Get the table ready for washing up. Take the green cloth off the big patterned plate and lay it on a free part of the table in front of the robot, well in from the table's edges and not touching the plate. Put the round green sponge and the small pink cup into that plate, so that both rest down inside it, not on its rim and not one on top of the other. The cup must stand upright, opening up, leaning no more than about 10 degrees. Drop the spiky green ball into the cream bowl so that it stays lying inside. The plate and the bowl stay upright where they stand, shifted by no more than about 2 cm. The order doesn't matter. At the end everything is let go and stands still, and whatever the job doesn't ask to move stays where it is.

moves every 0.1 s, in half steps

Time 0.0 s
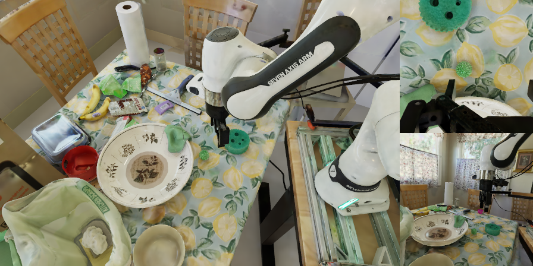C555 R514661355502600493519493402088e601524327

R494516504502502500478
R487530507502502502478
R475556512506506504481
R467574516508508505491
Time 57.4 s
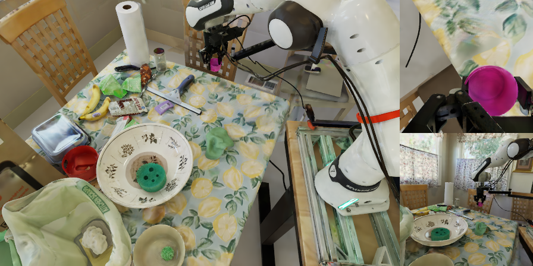C555 R518681464510599486416500446058e563567376

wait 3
R483498487
R466494473
R443490456
R428484440
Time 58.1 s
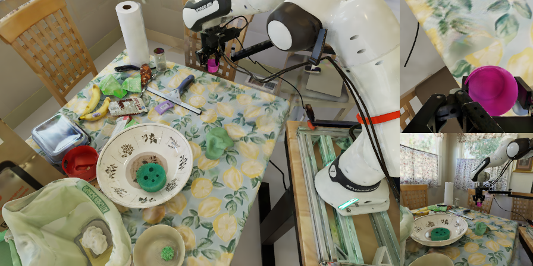C555 R513680461510599486416501446058e562567375

R423480434
R425478430
R429476430
R433478431
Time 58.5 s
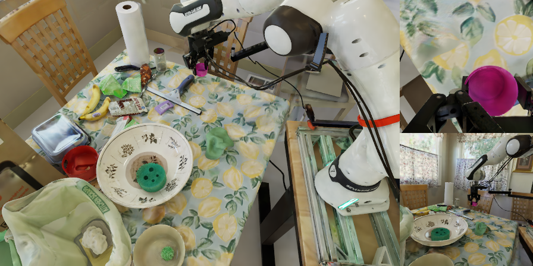C555 R501678452510599486416501446058e558566370

R456482449
R458484447
R456484441
R447484430
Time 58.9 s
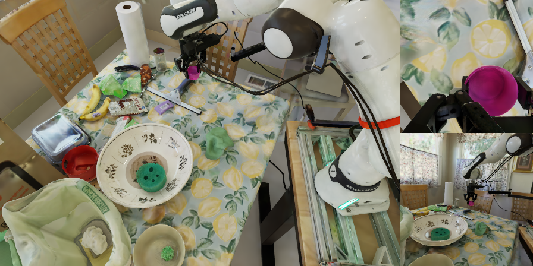C555 R493676445510599486416501446058e556565367

R460486443
R461488437
R461488433
R456486422
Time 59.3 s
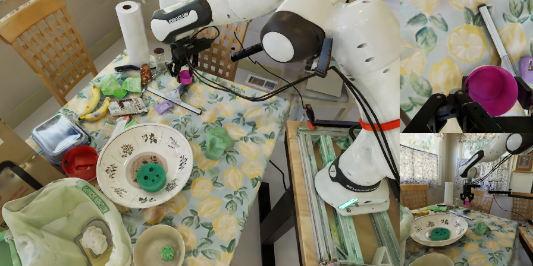C555 R486675438510599486416501446058e554564364

R471488436
R471488430
R472490426
R466490415
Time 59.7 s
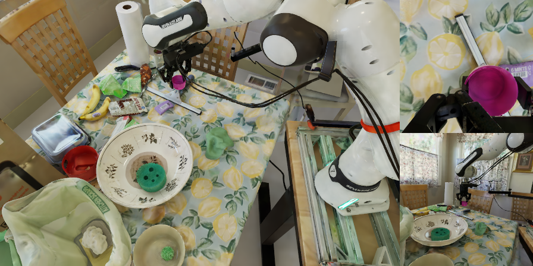C555 R478674428510599486416501446058e552563360

R477492432
R477492428
R476494424
R470494414
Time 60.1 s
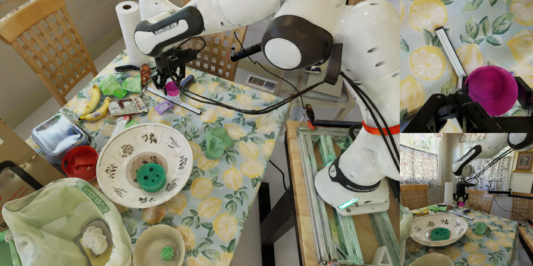C555 R473673417511598485416501446058e551561356

R479496432
R479496430
R480498426
R474498416
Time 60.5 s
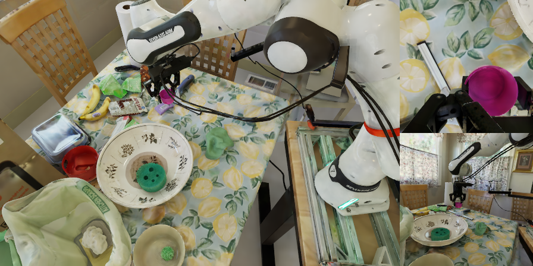C555 R468672407511598485416501446058e550560352

R481498434
R479498430
R480500426
R474500416
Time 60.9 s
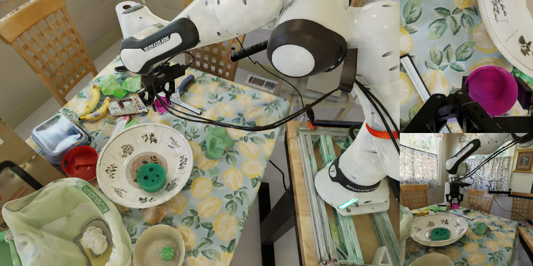C555 R464672396512598485416502446058e549558347

R481500434
R479500432
R479500428
R474500418
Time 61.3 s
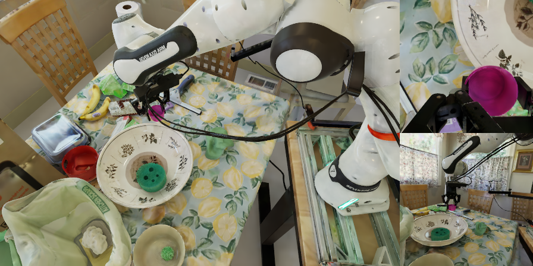C555 R460672386512598485416502446058e549557343

R481500436
R479502432
R477504430
R474506420
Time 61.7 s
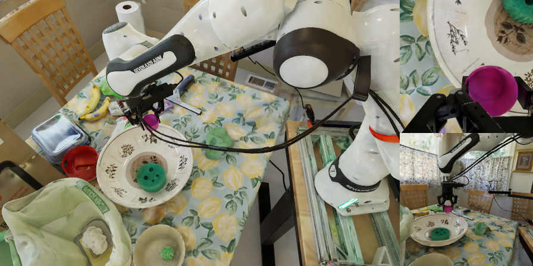C555 R456673375512598485416502446058e548557340

R481506438
R481520438
R478536440
R478546442
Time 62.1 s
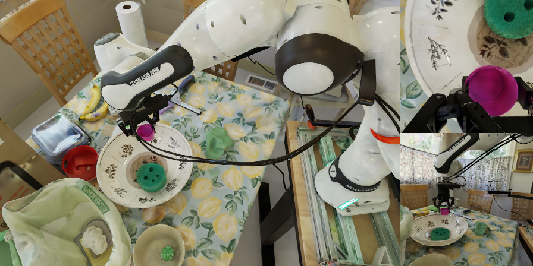C555 R453674365512598485416502446058e547558337

R478568450
R479582460
R480586472
R483564485
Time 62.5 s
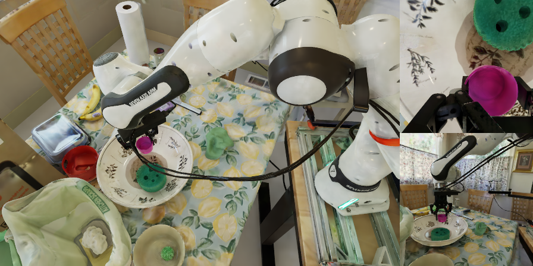C555 R451683359512598486416502445058e544561335

R483554489500504506490
R481544491500504506490
R479540490500504506490
R477540490498502506490
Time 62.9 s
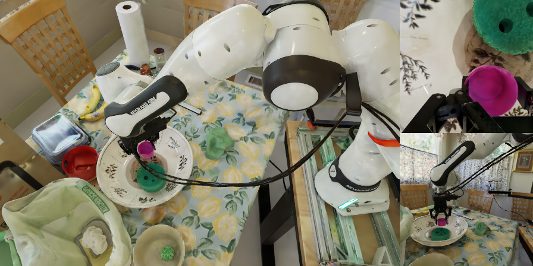C555 R451690358513598486416503446058e542565335

R479536490498502506490
R479534490497502508490
R479532492497504508490
R481530493497504508490
